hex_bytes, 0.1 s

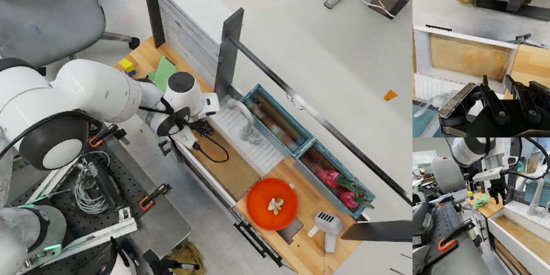R -31 1159 311, 10 99 -11, -80 15 58, 40. Camera 1368, 0 97 24, 100 0 0

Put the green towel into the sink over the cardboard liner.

76693081F7C27E57958AA
